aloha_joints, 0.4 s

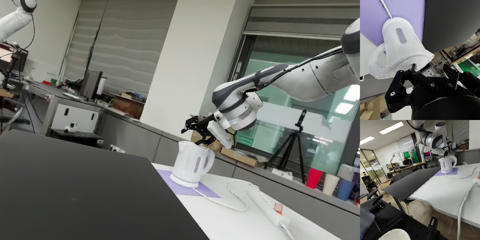R joints -37 57 37 -82 6 166 -17, 858 -91 197, 64 30 -71, 5 90 43, 88. Camera 47 406 289, 88 -47 -2, -44 -85 30
[-0.642, 0.999, 0.653, -1.433, 0.104, 2.903, -0.302, 1.00]

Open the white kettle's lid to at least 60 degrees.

[-0.633, 1.017, 0.648, -1.409, 0.102, 2.899, -0.305, 1.00]
